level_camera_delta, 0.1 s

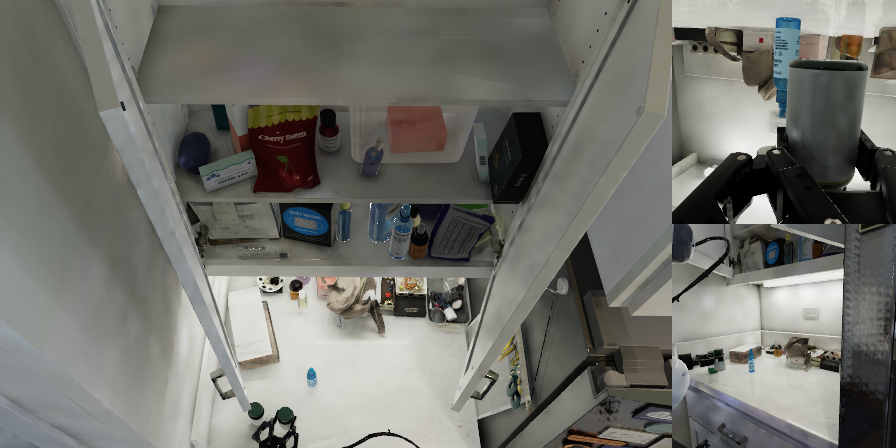R -132 1645 437, 34 3 94, -94 2 34, 49. Camera 1744, 1 83 56, 100 -1 0

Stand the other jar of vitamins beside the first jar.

R496539501500499502460
